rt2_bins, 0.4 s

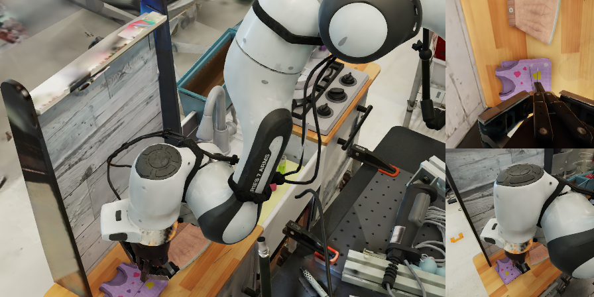R 556 320 55, 18 2 -98, -98 -2 -18, 0. Camera -5 795 1050, 45 -58 -68, -79 -62 0

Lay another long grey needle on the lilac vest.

0 129 129 115 128 128 130 255
